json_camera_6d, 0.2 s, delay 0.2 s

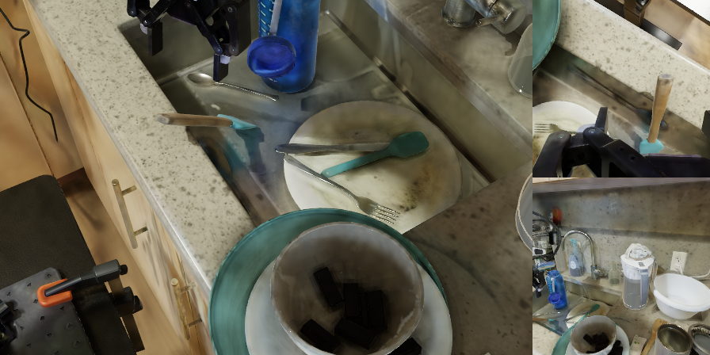R -93 -131 807, -8 75 65, -86 -38 33, 88. Camera 884, 0 -58 -82
{"arm": {"position": [-0.093, -0.131, 0.807], "rotation": [-0.498, 0.537, -0.681, -0.863, -0.382, 0.330], "gripper": 0.088}}

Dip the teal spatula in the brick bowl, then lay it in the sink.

{"arm": {"position": [-0.104, -0.140, 0.841], "rotation": [-0.467, 0.490, -0.736, -0.876, -0.371, 0.309], "gripper": 0.088}}
